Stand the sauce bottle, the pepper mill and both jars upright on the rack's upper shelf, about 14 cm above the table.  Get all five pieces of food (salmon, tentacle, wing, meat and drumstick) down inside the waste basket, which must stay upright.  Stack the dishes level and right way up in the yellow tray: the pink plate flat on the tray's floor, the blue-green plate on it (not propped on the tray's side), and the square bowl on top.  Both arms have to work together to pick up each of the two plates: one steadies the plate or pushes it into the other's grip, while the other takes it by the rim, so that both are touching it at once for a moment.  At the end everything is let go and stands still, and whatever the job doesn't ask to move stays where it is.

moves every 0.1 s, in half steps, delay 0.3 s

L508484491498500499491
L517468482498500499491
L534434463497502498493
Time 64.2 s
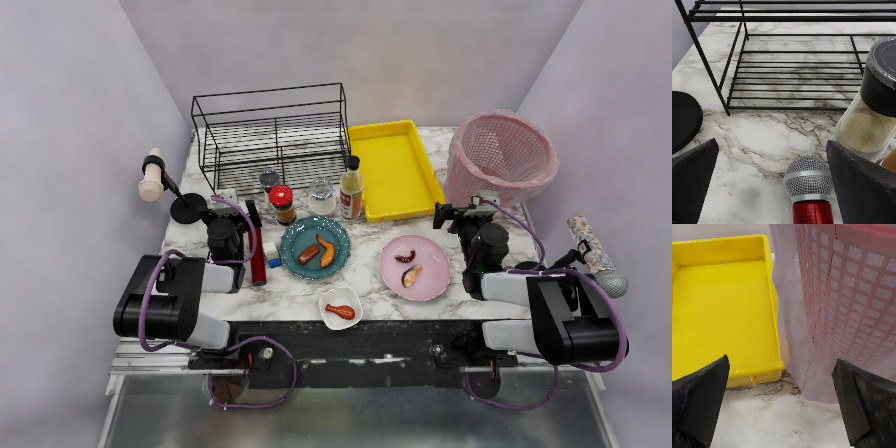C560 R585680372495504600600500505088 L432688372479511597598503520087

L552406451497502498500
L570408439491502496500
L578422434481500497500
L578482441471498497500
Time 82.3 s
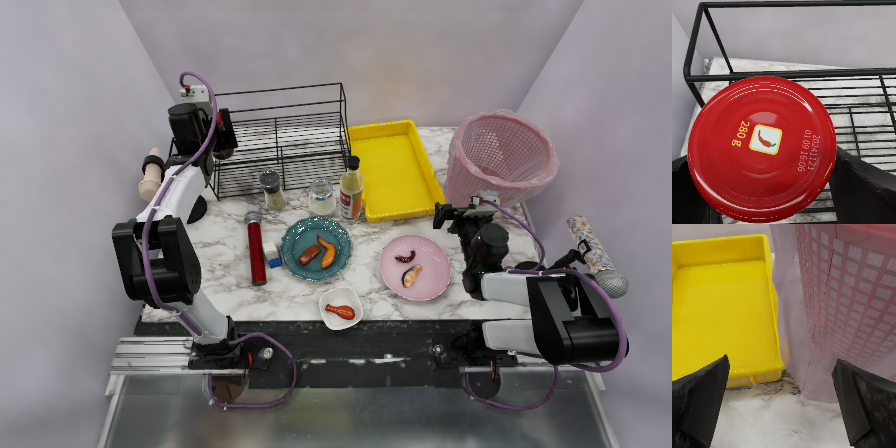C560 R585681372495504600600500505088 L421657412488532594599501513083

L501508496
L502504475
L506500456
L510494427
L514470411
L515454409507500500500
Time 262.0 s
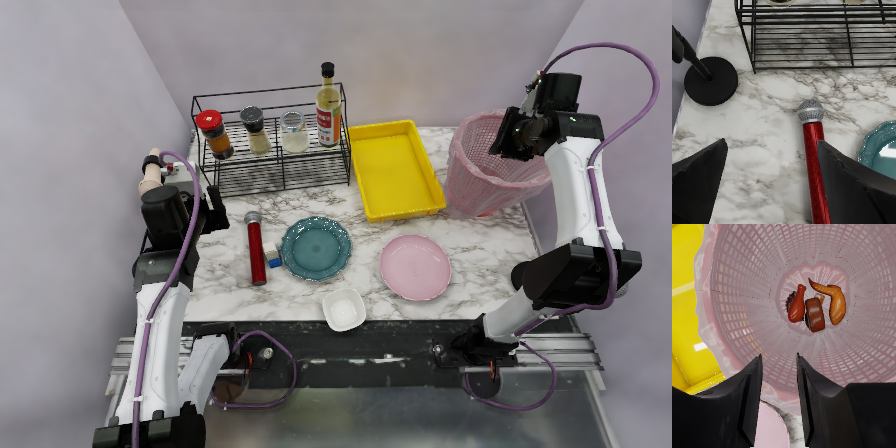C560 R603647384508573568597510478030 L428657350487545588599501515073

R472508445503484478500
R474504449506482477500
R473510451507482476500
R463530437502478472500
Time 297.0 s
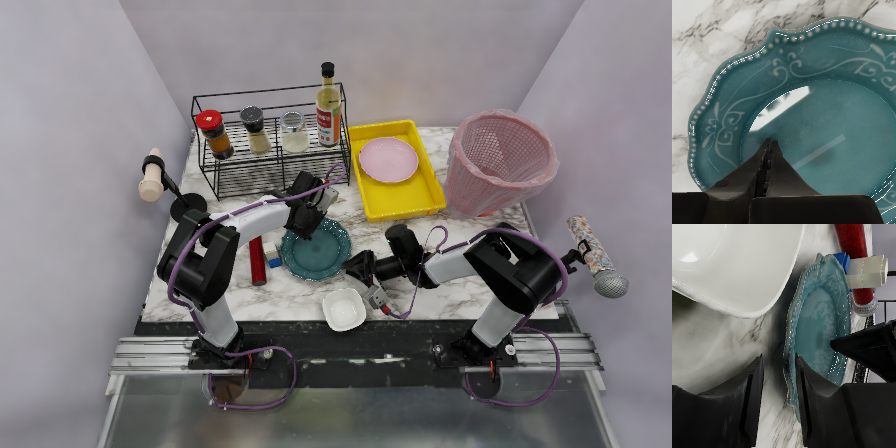C560 R510708331411543488455416532028 L485709360523592533582501442000

R488506518 L499508497
R491506518 L498508496
R491506518 L498506496
R491506518 L498506496
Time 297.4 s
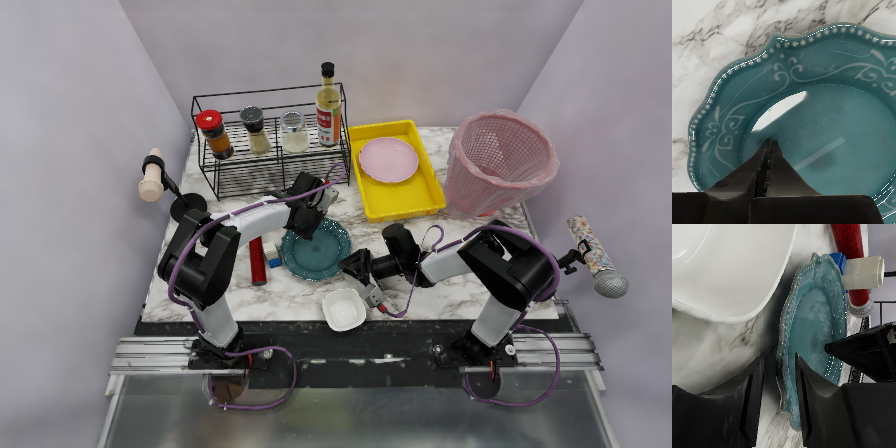C560 R508708332410543489456416530028 L485709360523591534582501443000

R492506516 L498508496
R496506509 L498506496
R499506504 L498506496
R502506501 L498506496
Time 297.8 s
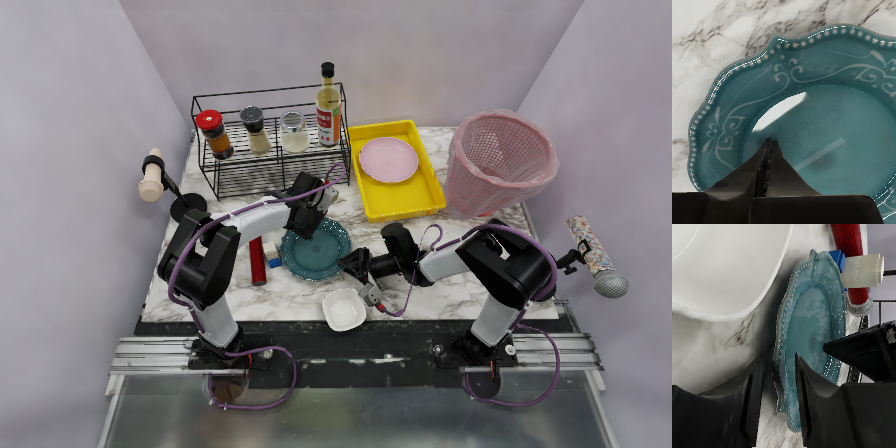C560 R507708333410543490456415530028 L485709360523591534582501443000

R503506499 L498506496
R503506499 L498506496
R503504499 L498506496
R503504499 L498506496
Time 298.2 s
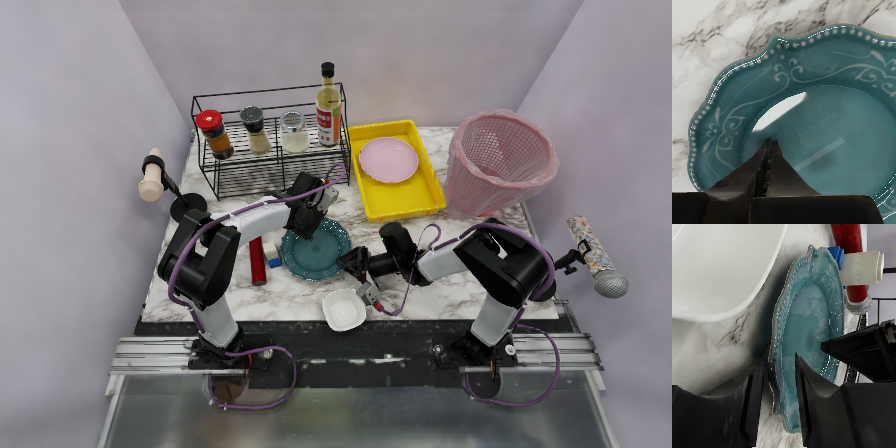C560 R506708334410543491456415529028 L485709360523591534582501443000

R504504498 L498506496
R503504499 L498506496
R503504499 L498506496
R503504499 L498506496
R503504499 L498506496
R503504499 L498506496
R503504499 L498506496
R504504498 L498506496
R504504498 L498506496
R503504499 L498506496
L498506496
R505508496498500499484 L498506496
R508514496498500499484 L498506496
R506514494500500500476 L498506496
R504506493501500503486 L498506496
R506510492497498501492 L499506494
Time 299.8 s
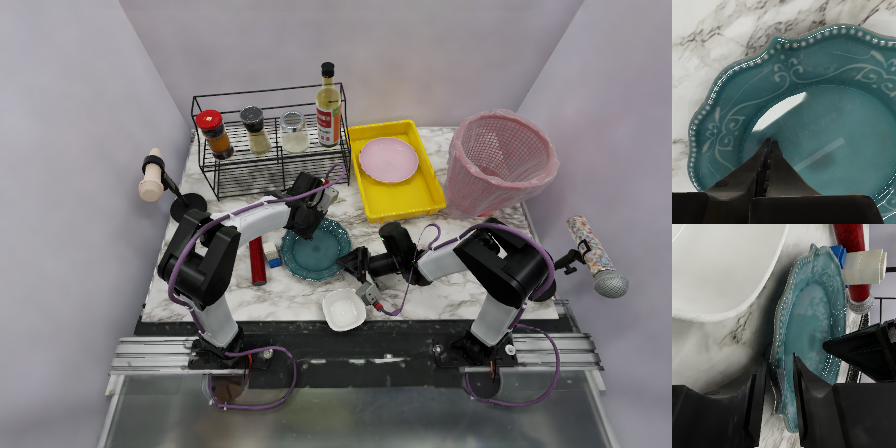C560 R507709334411544491455416530013 L485709360523591534582501443000

R508510491496500499492 L499506494
R508510491497500498492 L497506493
R508510488 L497506493
R507510490 L499506494
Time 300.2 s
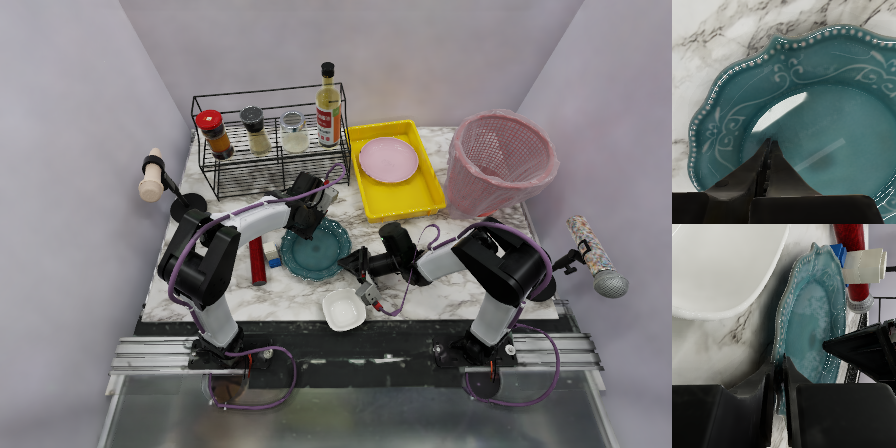C560 R506709335410543492456415529008 L485709360523591534582501443000

R508510491 L494488494
R507510490 L490468493
R506508492 L480440491499500502540
R506508492 L469414489500498500540
R504508493 L468396490504496498540
R504508493 L455380499519490493523
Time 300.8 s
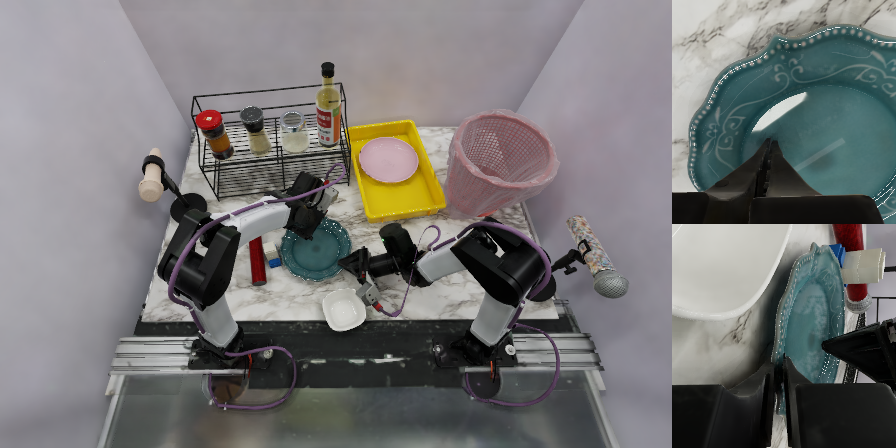C560 R506709334410543492457414528008 L485709360522592533582501443005

R504508493 L446378502527484492519
R504508493 L445398497527482492511
R508494496499498502493 L433414489528478495500
R508482498504498505493 L428426485528474495500
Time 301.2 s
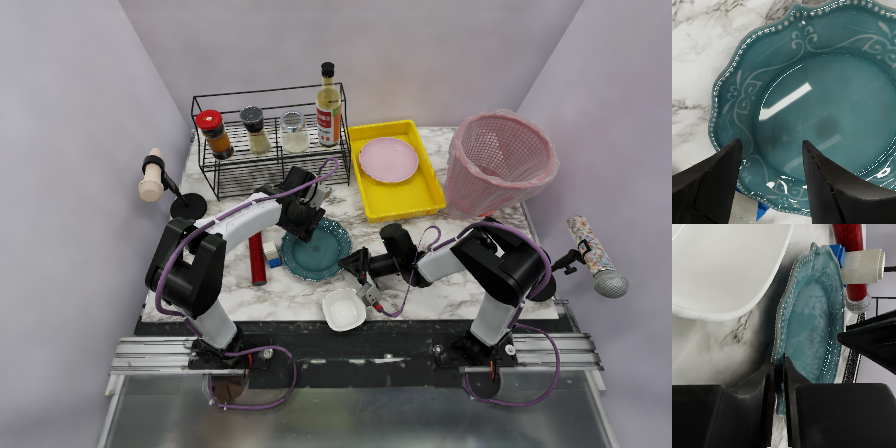C560 R507709334410543492457414528008 L479698358521590537585502447059

R508480498504498505493 L440438489523478494500
R508458503509496511493 L435424497532472492500
R507436512517496518493 L430414501537470491500
R513410513520496521493 L416410496540466491500
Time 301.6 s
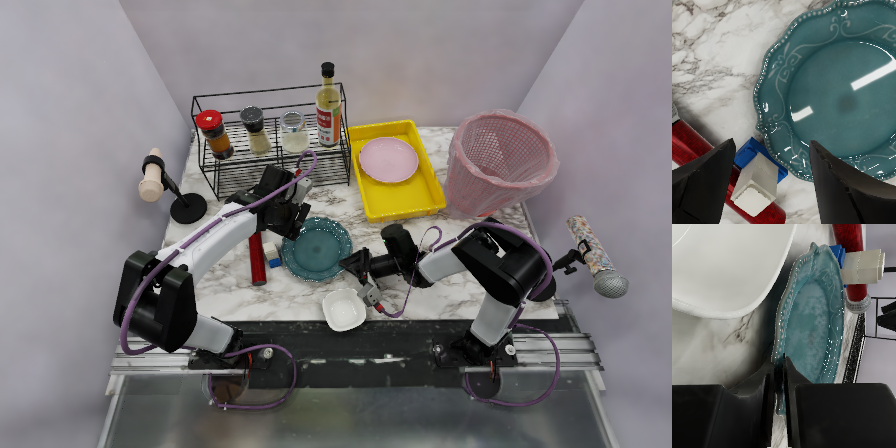C560 R508709334410542492457414528008 L468690355518586548590505457059

R510386517523494523493 L408402496544464488500
R510364514522496522493 L409398499546464490500
R509346511520494521493 L412402499546464490500
R495358511524492526493 L441426499533474493500
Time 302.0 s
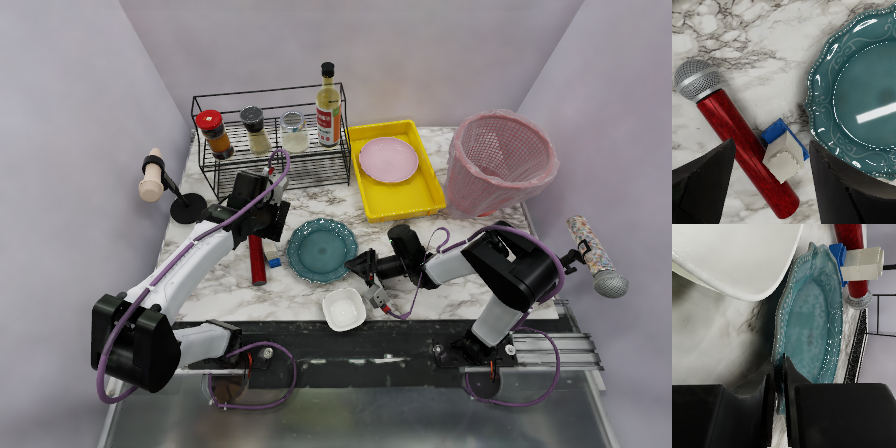C560 R513707333410543492457415530007 L457681353512577562596507473059

R487350515529490529493 L441428499533474493500
R471362526535488533493 L464446503525484495500
R462366532539486536493 L476458503519490496500
R453368538542486538493 L489464505516496498500
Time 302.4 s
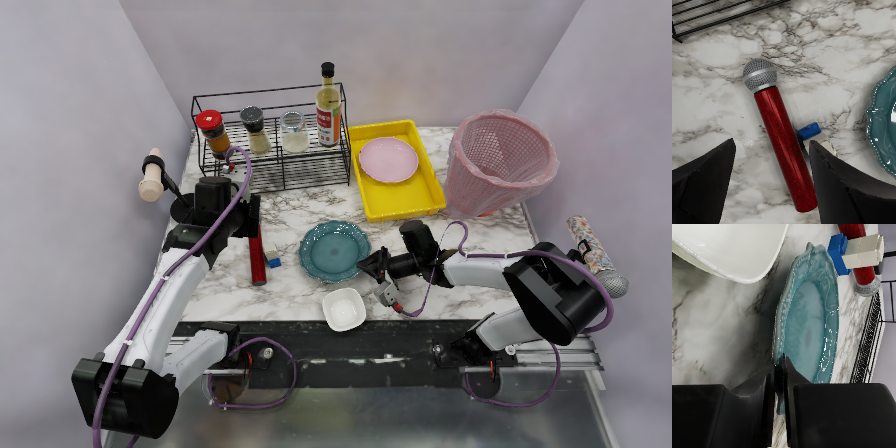C560 R520702330413548492453421540007 L445672352503566575599507490059

R451370541544484539493 L498468506513500499500
R451372541544484539493 L500470507511500498500
R451372541545484540493 L501470506511500498500
R458354537544486539493 L473450501522490496500
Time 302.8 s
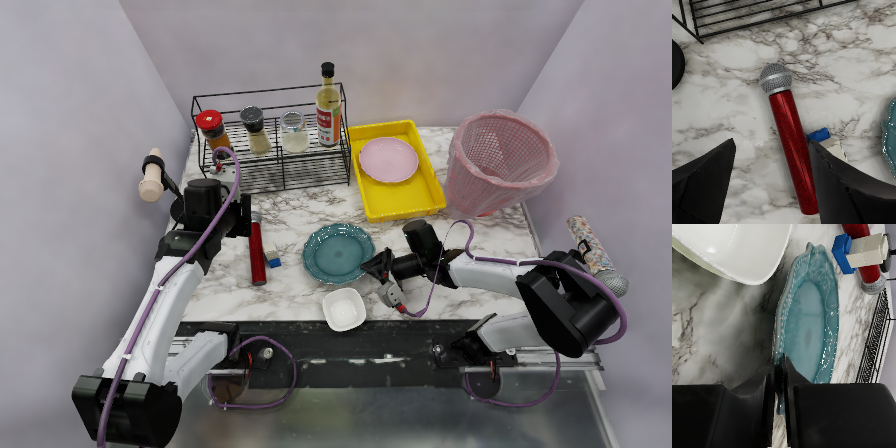C560 R521701329414550492452423542007 L442671352500564577600506495059

R459360535543488536493 L471452500521490497500
R466382530538490533493 L459448497522484496500
R473420523531490526493 L466462497518488495500
R480452515522492517493 L468474498513488494500
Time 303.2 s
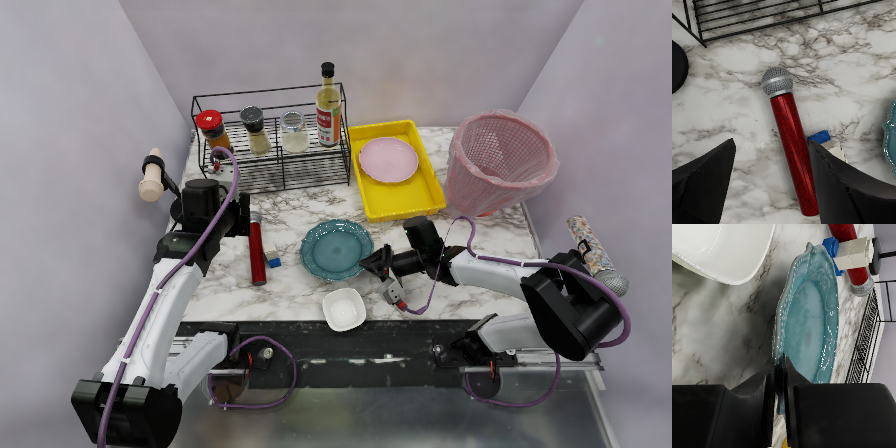C560 R520692331411545493456418537007 L439666352497558581600506499059

R481458518520494516493 L468476498513488494500
R479456520522494517493 L484482499511494495500
R478454522522494517493 L488486499508498496500
R478456522522496517493 L493490500506498494500
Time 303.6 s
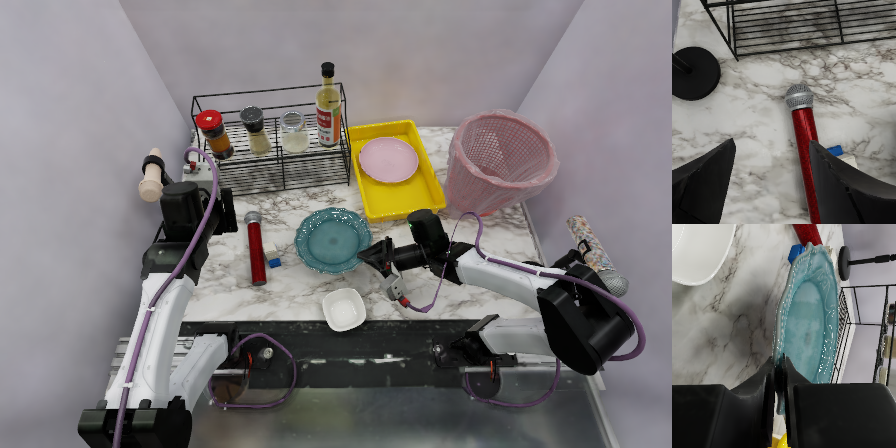C560 R519688331410542493458416533007 L433661351490551585600505509059

R480458523520498516493 L491490499505498496500
R484466520518498512493 L493490500507498497500
R489474517515500510493 L493488500508498496500
R492482512510500507493 L490488501508498496500
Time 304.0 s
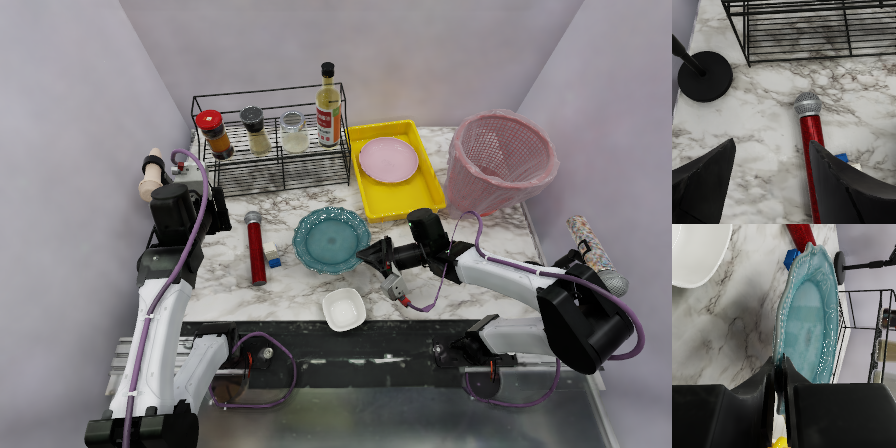C560 R517686332408539492460413530007 L430659351487548587599503513059

R497490508507502504493 L494492501505500496500
R499496504 L499496502
L506500502
R503506499 L506500502
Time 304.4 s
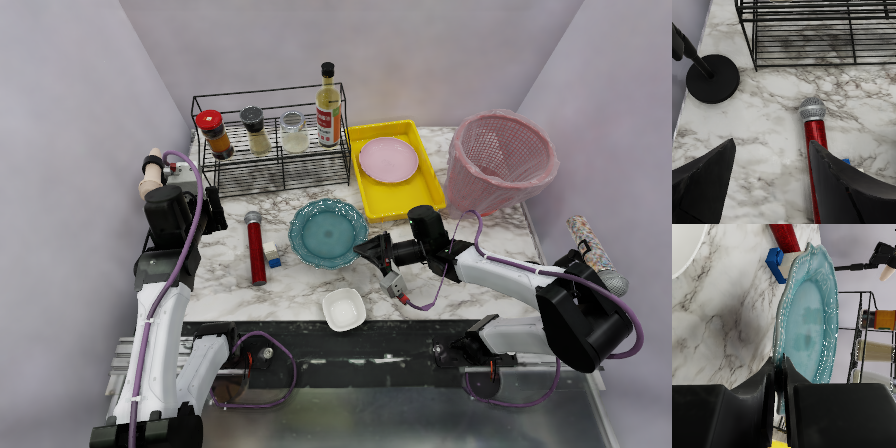C560 R516682333407536493464410524007 L427657350485545588599502516059

R504508498 L506500502
R504508498 L506500502
R504508498 L505500503
R504508498 L503500502
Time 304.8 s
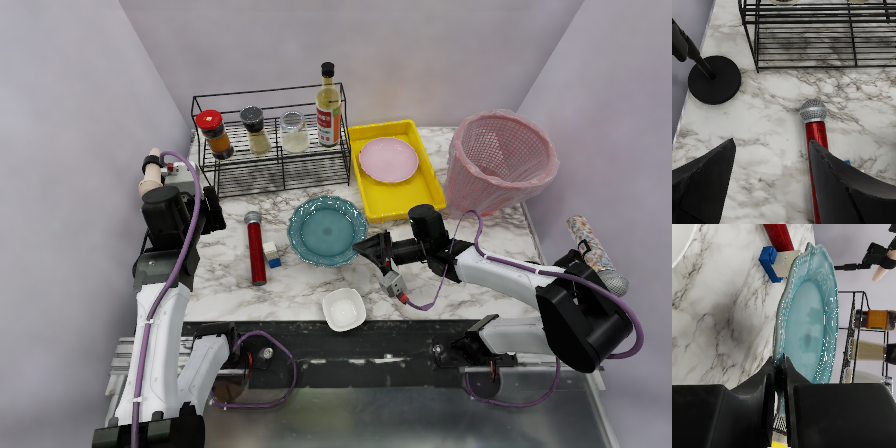C560 R516682334406535494465409523007 L427657350485545588599502516059

R504508498
R504506498
R504506498
R504506498
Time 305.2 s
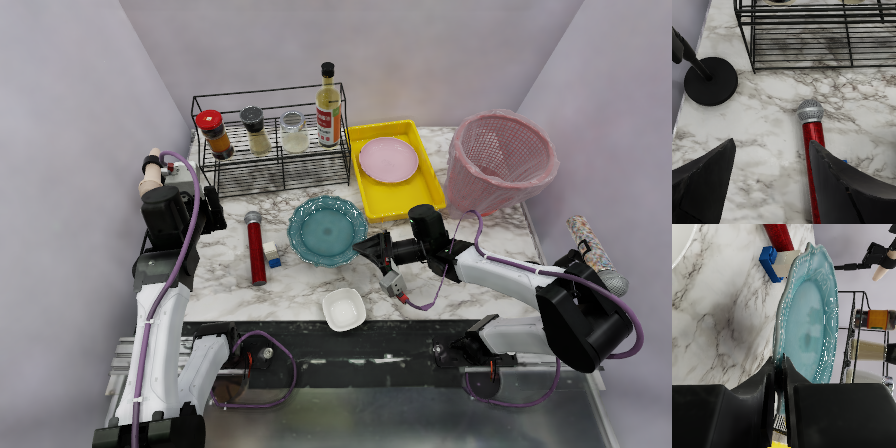C560 R516682334406535494465409523007 L428657350487545589599501514059

R504506498
R504506498
R504506498
R504506498
R502506497
R501506498
R501504498
hold
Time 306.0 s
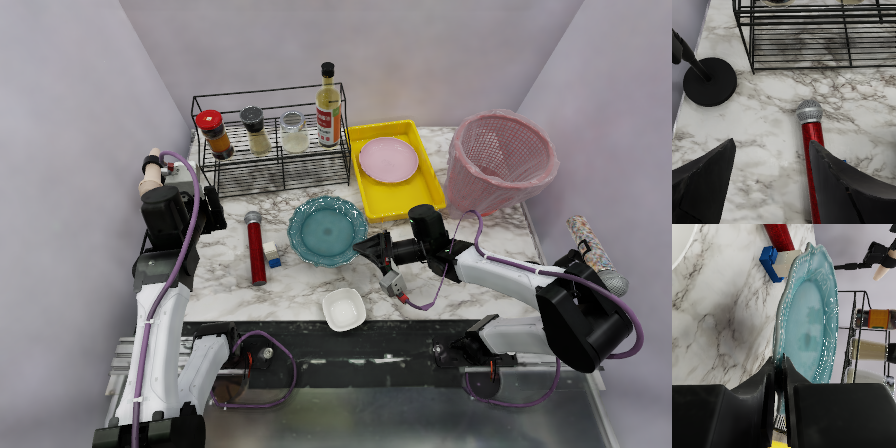C560 R516682334407535494465410524007 L428657350487545589599501514059

hold
hold
hold
hold
hold
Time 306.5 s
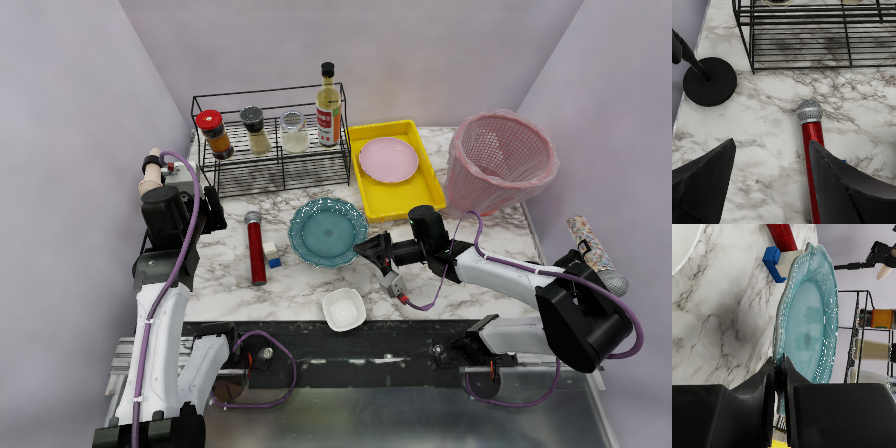C560 R516683334407536494464410525007 L428657350487545589599501514059

hold
R514498512500506500493
R527496521500514500493
R548496537498526499493
R565496551498536499493
R555498544498530499493
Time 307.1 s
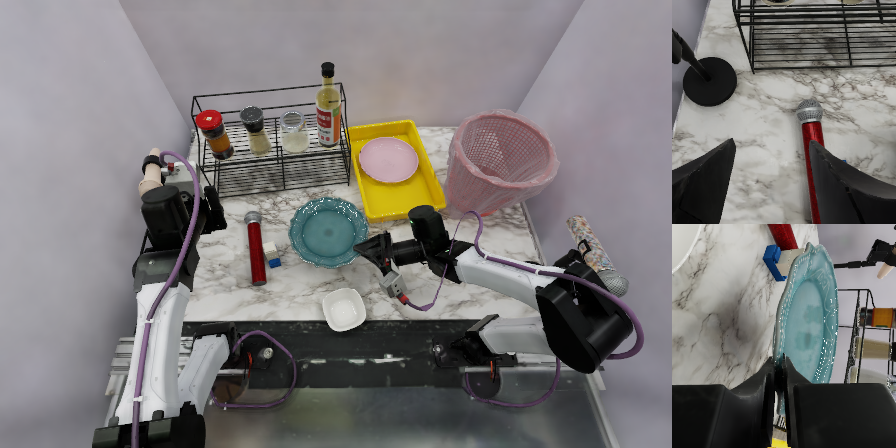C560 R517683334407536496464410525007 L428657350487545589599501514059

R557500548496532499493
R560500550496534499493
R555500544496530499493
R559498552496534499493
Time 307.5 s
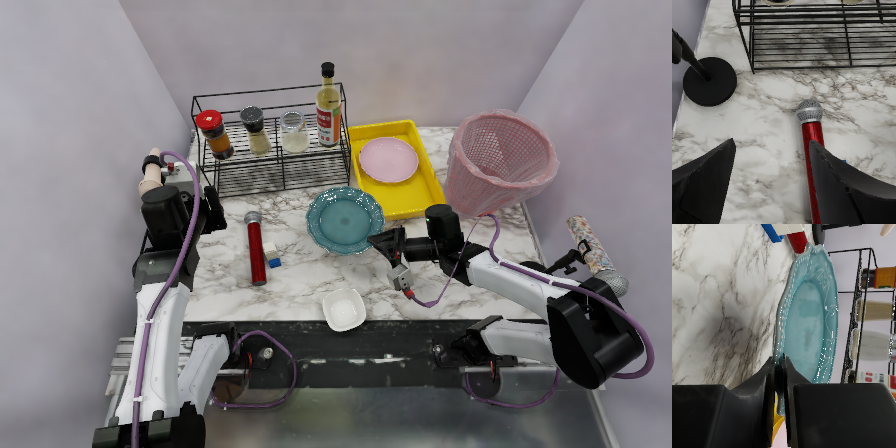C560 R527682342407536512469410531007 L428657350487545589599501514059

R562496558498538499493
R554498553498534499493
R555498561498536499493
R553494572498538499493
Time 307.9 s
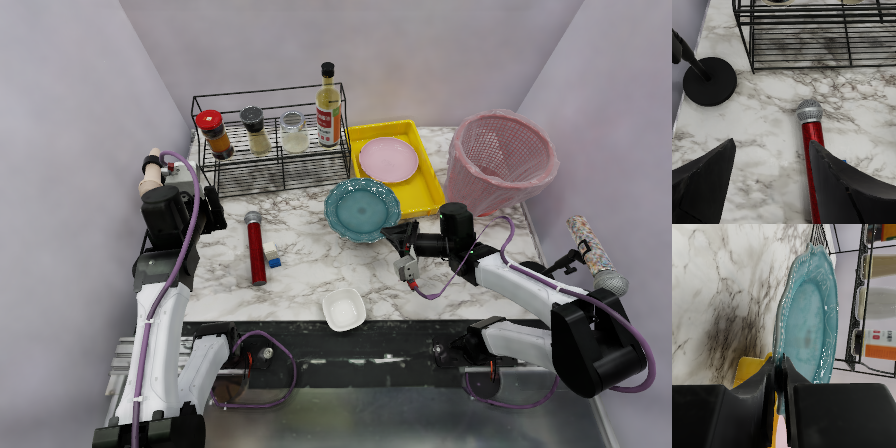C560 R535682348411537525474411539007 L428657350487545589599501514059

R547492570500534500493
R543490587503536499493
R537484602504536501493
R532474610509534501493
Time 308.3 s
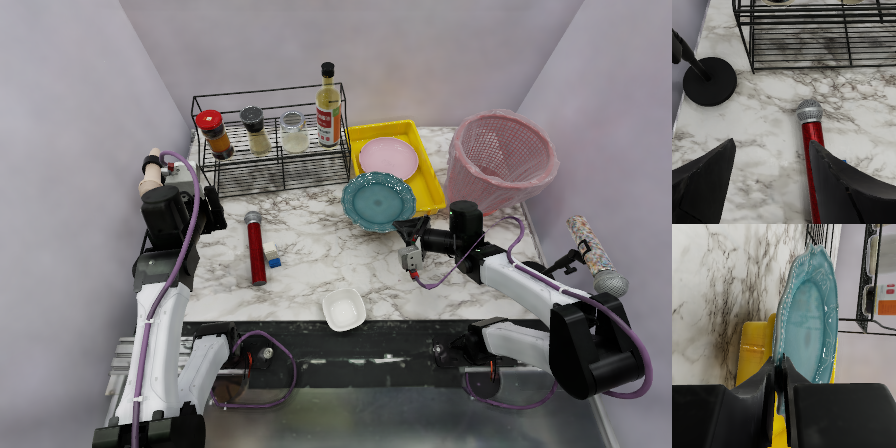C560 R544684355417540539480414547007 L428657350487545589599501514059

R525462628513536502493
R518454635519534501493
R513454639521534502493
R506458639519532501493
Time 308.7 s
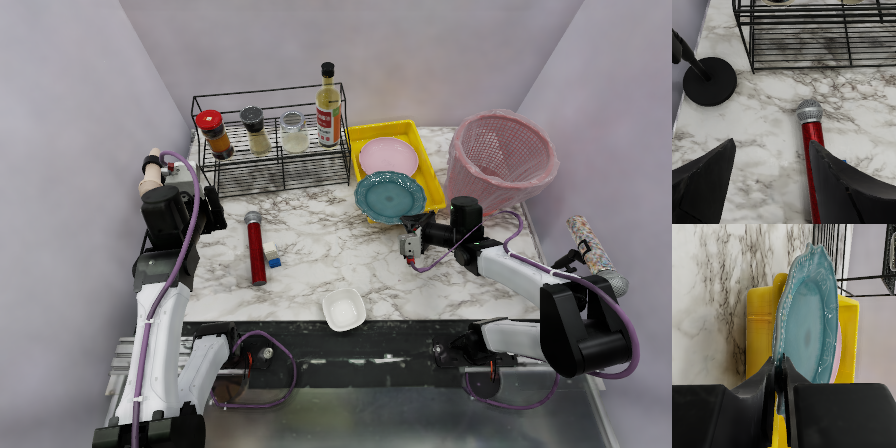C560 R549689364425545548486418556007 L428657350487545589599501514059

R500460637519530501493
R495460634518528502493
R485460630519524501493
R479458618521520502493
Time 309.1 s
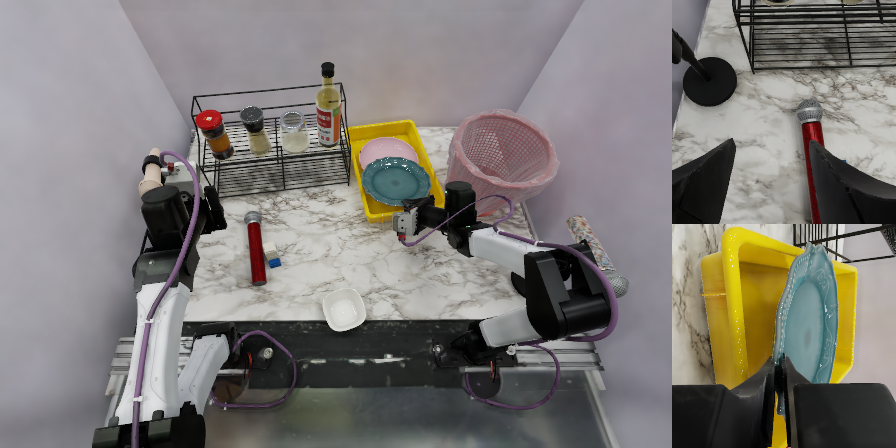C560 R551690379433547557493419558007 L428657350487545589599501514059

R476458607521516502493
R480458595519514503493
R486458575519512503493
R486456568519510503493
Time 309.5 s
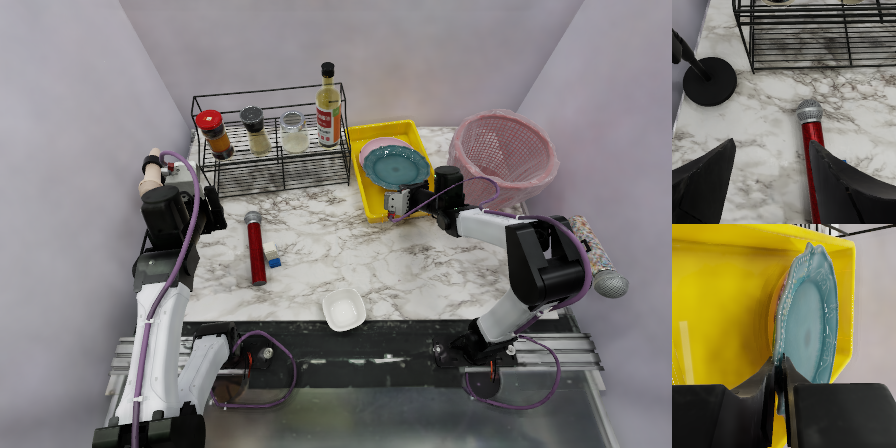C560 R549691393439548563497419558007 L428657350487545589599501514059

R485458562519510501493
R480456562519508501493
R482458560519508501493
R484460557518506502493
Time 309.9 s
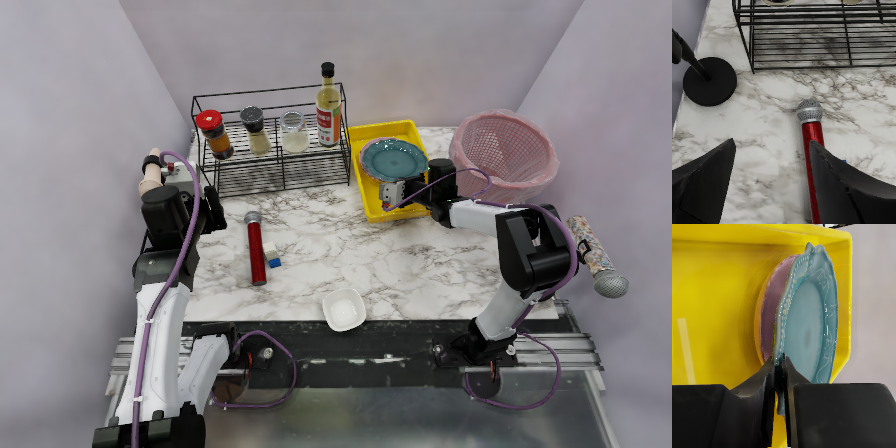C560 R549691398441548565499419559007 L428657350487545589599501514059

R486464553516506501493
R486466553516508501493
R487464549516506501493
R487464544516506501493
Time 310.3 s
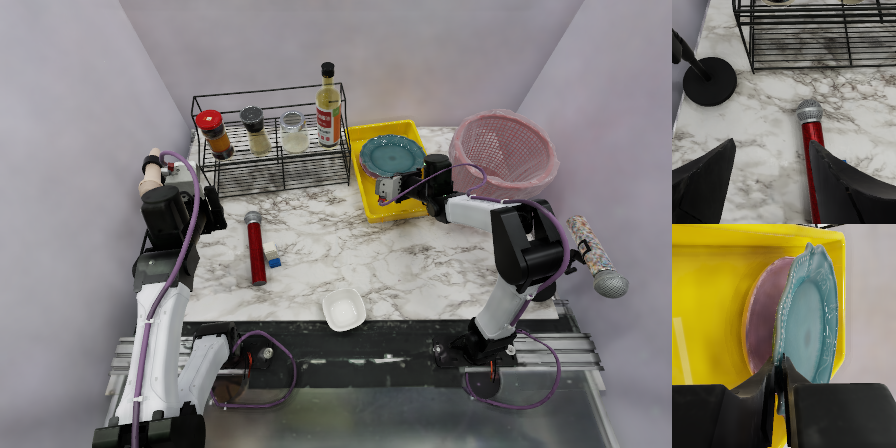C560 R547691402442547566499418558007 L428657350487545589599501514059

R489464538516504501493
R490464537516504501493
R489464534516504501493
R489464534516504501493
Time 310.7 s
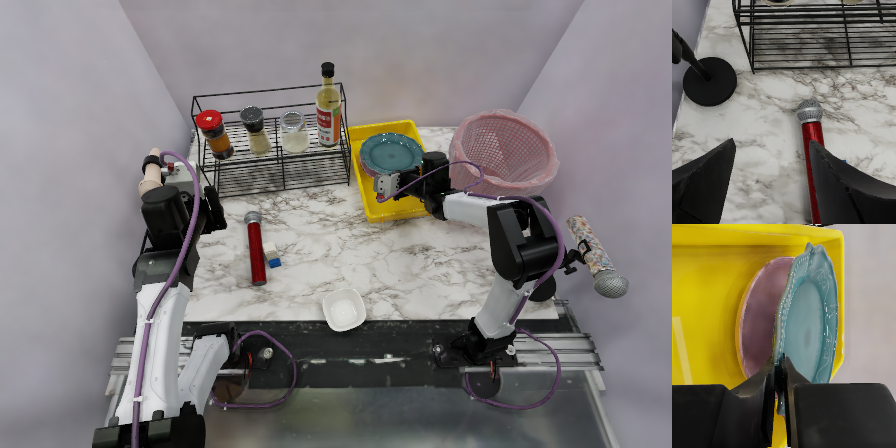C560 R547691404442547567500418557007 L428657350487545589599501514059

R492464530515504503493
R494470523513504502493
R498476513511502502493
R500488507506502502493
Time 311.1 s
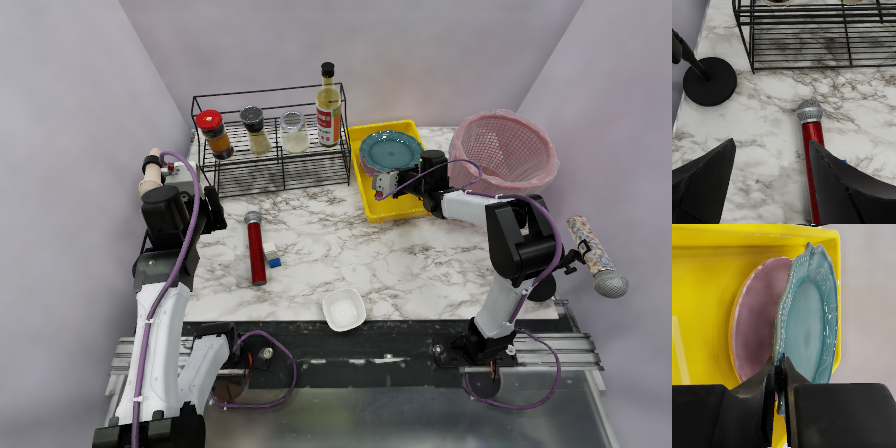C560 R546689406443546568500417555007 L428657350487545589599501514059

R501496503
hold
hold
R501504498
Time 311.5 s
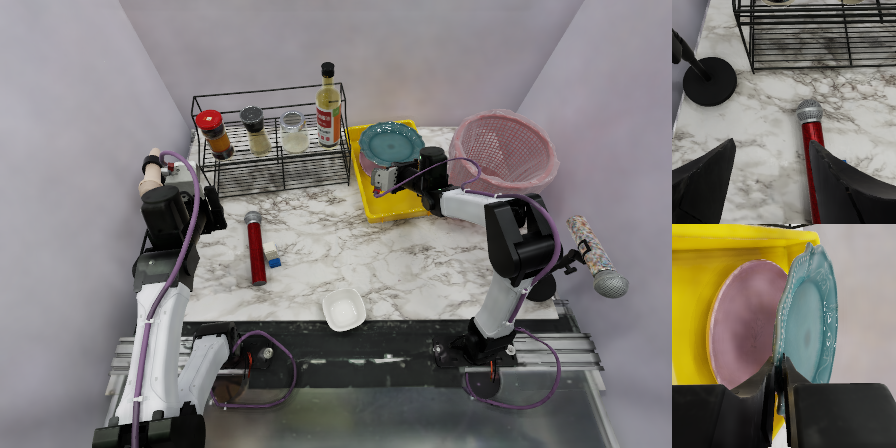C560 R545686408443541571501414551007 L428657350487545589599501514059

R499504497
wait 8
R500520500498498499493
R501536503498496496493
R501552503498494496493
R500560500498494496493
R500542500499494497493
R501532498504494498493
